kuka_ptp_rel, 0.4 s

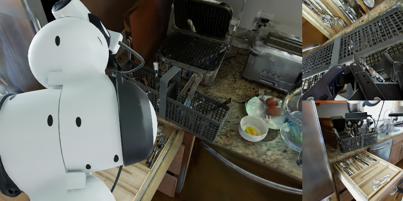R joints 7 3 17 -117 -30 125 91, 574 166 225, 26 -30 -92, 77 63 2, 40. Camera -51 -112 866, 63 17 -75, 27 -96 0

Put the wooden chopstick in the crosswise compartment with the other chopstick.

PTP_REL {A1 3.50, A2 2.04, A3 0.56, A4 -0.09, A5 -14.86, A6 -4.98, A7 23.92}
GRIP(39.9)
